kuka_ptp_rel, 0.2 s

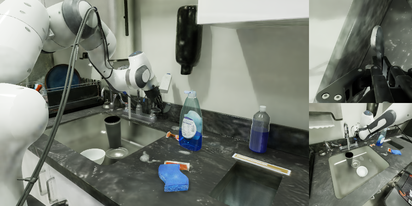R joints 29 47 -23 -88 7 156 -97, 804 124 59, 45 -11 -89, -86 -32 -40, 12. Camera -109 -453 407, 80 54 -27, 56 -83 0

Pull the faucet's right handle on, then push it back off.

PTP_REL {A1 -0.10, A2 -0.01, A3 0.11, A4 0.11, A5 -0.34, A6 -0.11, A7 -0.55}
GRIP(0.0)
